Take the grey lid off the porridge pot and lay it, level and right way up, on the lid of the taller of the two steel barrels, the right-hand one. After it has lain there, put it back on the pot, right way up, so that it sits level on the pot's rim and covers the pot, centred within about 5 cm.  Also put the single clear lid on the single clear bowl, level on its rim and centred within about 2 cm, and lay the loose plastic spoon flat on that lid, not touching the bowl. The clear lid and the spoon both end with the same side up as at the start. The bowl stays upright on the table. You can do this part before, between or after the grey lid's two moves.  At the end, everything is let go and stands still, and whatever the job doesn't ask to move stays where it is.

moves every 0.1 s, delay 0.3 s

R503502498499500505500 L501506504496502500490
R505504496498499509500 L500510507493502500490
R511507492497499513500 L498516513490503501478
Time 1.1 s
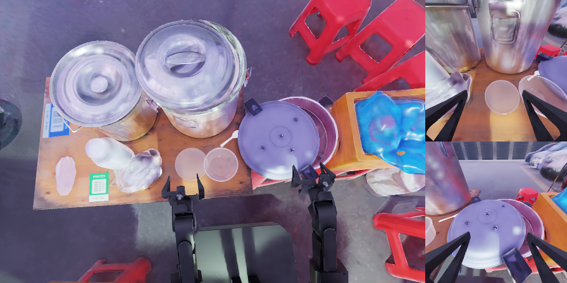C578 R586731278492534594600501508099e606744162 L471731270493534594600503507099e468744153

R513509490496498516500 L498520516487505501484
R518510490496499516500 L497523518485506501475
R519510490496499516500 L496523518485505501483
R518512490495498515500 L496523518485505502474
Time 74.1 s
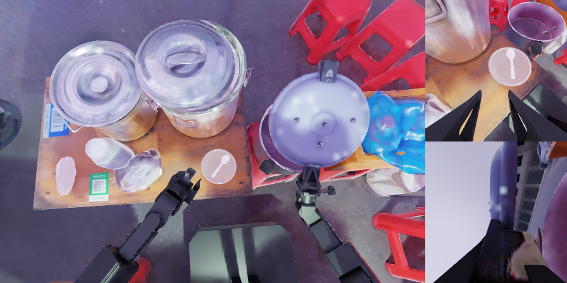C578 R592737277505454589504589546029e631734178 L482735270542571556580500440048e410690186

R495509495493498501490
R495509495493497500490
R497509495492498499490
R500508495493498499490
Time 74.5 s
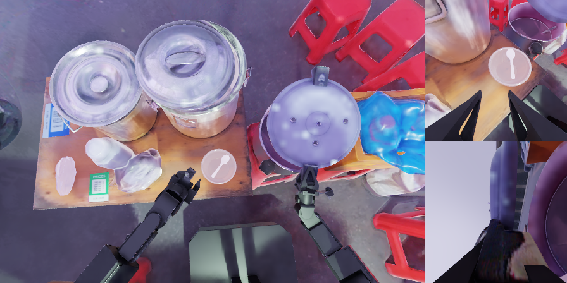C578 R592743278508467594502594533029e631734175 L482735270542571556580500440048e410690186

R501506494494498500490
R500505496494498499490
R499505495494498499490
R499505495495498499490
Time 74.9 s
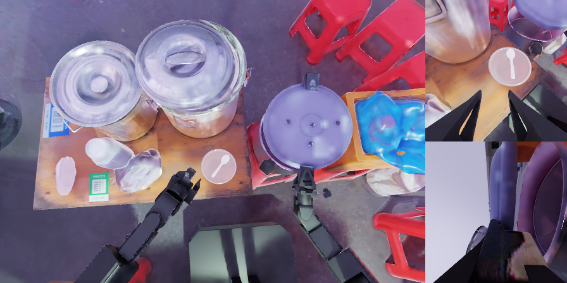C578 R591748278509479597501598521029e632734174 L482735270542571556580500440048e410690186

R500505495495498499490
R501505496495498499490
R501505496496498499490
R501504496497498499490
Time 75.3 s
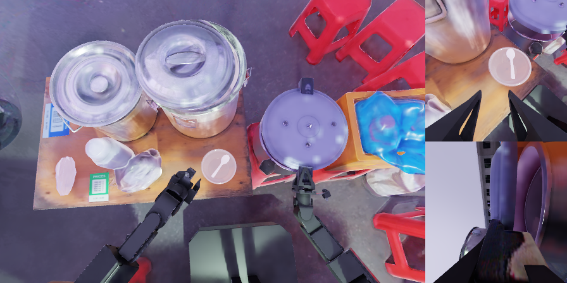C578 R591752278508489599500599511029e633733173 L482735270542571556580500440048e410690186

R500505496497498499490
R501505496498499499490e501500494
R501505495498499498490e501501493
R502505495
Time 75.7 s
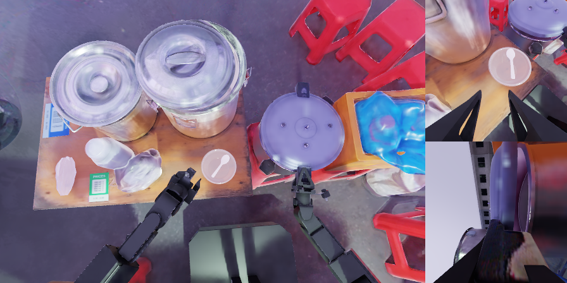C578 R591756277508496600499600504029e634733173 L482735270542571556580500440048e410690186

R502505495499500499490
R501504495
R501505494
R500507491
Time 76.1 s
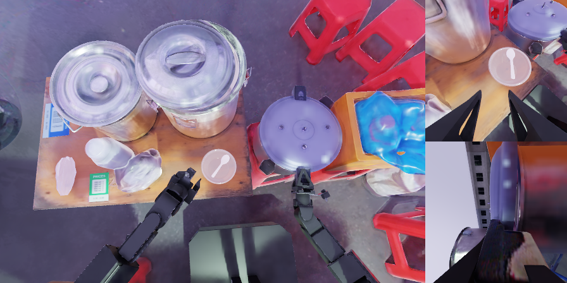C578 R591758277507499600500600501029e634733172 L482735270542571556580500440048e410690186

R500507489499500500490
R499507487498500499514
R499507486498499499508
R499508486498499499507
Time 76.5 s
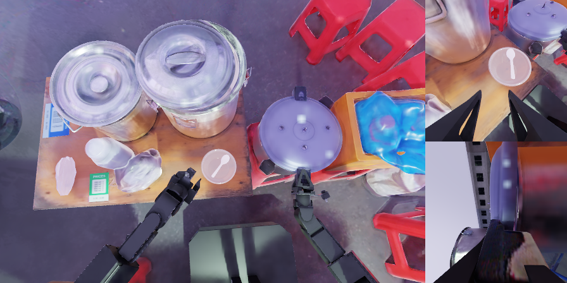C578 R591759276507499600500600501029e634733171 L482735270542571556580500440048e410690186

R501518484495500498500
R501521481494500497500
R500521482494499497500
R500521485495499497500
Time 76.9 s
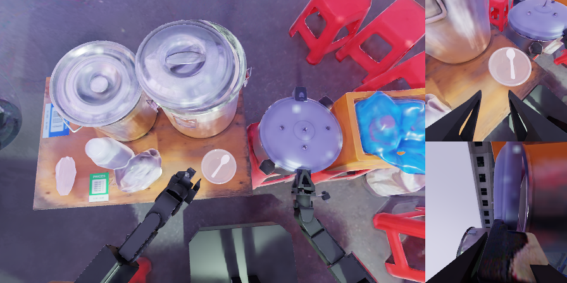C578 R591755275507495600498600505037e634733170 L482735270542571556580500440048e410690186

R501521487495499497538
R501521488495499497538
R502522488494499497523
R502522489494499497500
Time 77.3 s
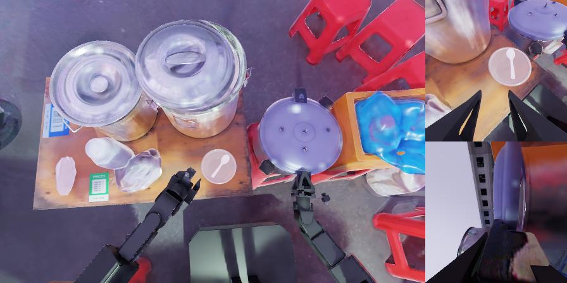C578 R591755273507495600497600505052e634733169 L482735270542571556580500440048e410690186

R501519490495499497500
R501513493497500498500
R501509495497500498500
R500509496497499498500
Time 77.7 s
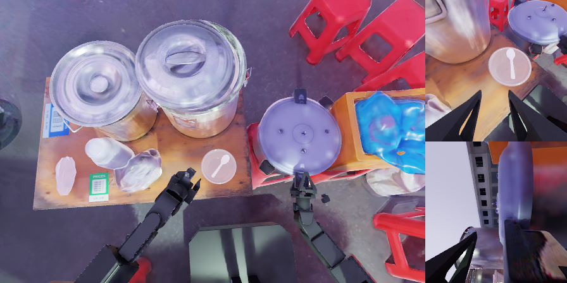C578 R591758272507498600498600502075e634733168 L482735270542571556580500440048e410690186

R501506497
R502503499
R501502500
R501502500
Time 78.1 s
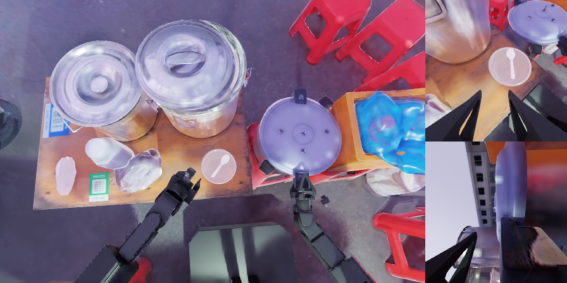C578 R591759271506499600500600501075e635733167 L482735270542571556580500440048e410690186

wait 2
R500501490
R499501481
R497501469
R496498465
R497494466
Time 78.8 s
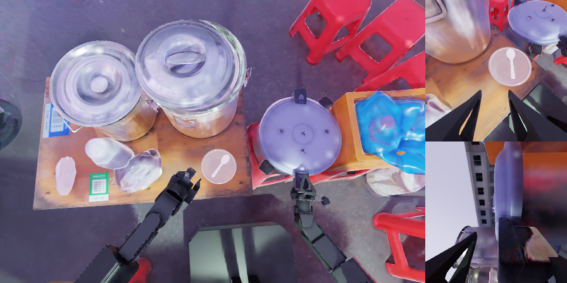C578 R591760267507501600501600499075e636732165 L482735270542571556580500440048e410690186

R499492471
R499491479e502497480
R506480480e509491478
R516470478
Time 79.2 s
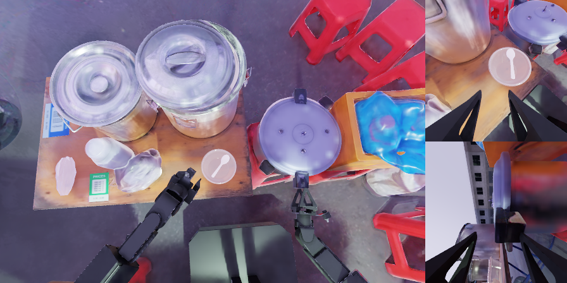C578 R591761255507501600501600499075e638731156 L482735270542571556580500440048e410690186

R513474487
R506485499
R501493504502502502500
R500495504502502502500
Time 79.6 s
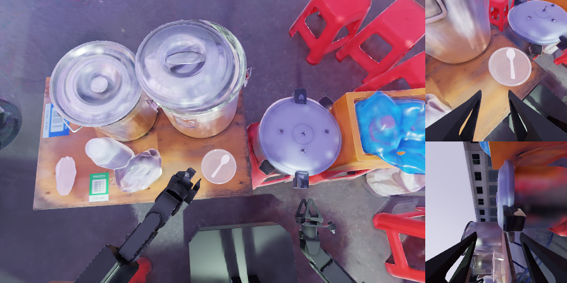C578 R594754245505501600502600499075e642727148 L482735270542571556580500440048e410690186

R500495504
R500496504
R499496503
R498498502
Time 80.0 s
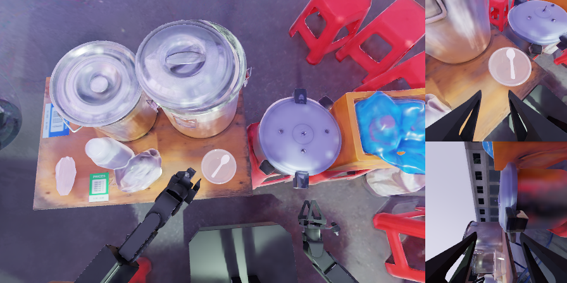C578 R595753245505501600502600499075e644725147 L482735270542571556580500440048e410690186

R499498501
hold
hold
hold
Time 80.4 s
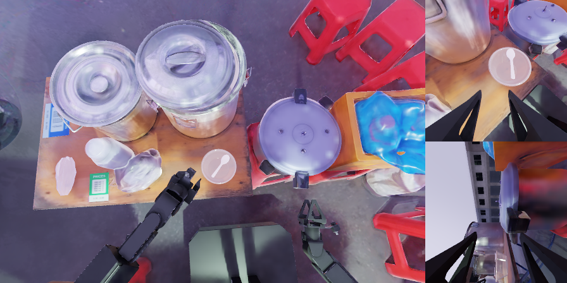C578 R594753246506500600501600500075e644726147 L482735270542571556580500440048e410690186

hold
hold
hold
hold
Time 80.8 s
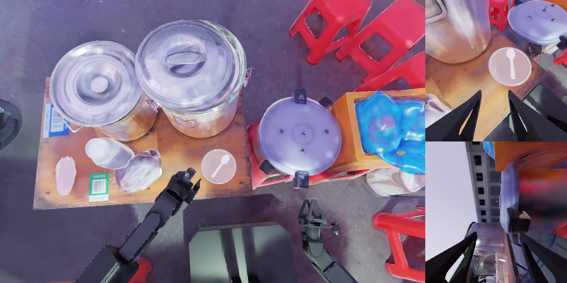C578 R594752246506500600501600500075e643726147 L482735270542571556580500440048e410690186

hold
hold
hold
hold
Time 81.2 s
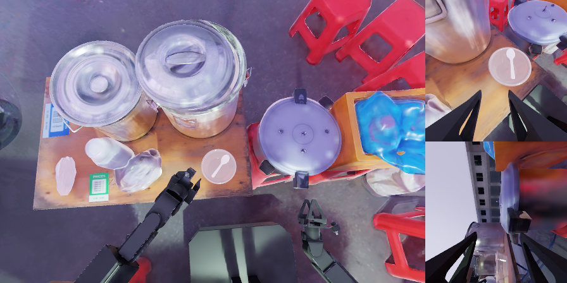C578 R594752246506500600500600500075e643726147 L482735270542571556580500440048e410690186

hold
hold
hold
hold
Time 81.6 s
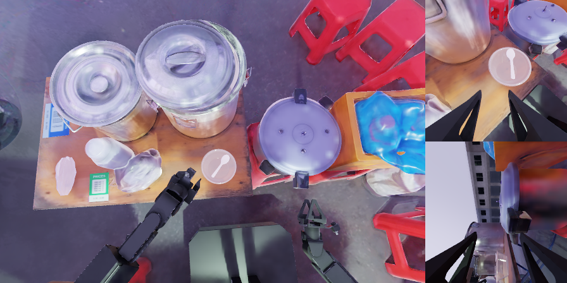C578 R594752246506500600500600500075e643726147 L482735270542571556580500440048e410690186

done
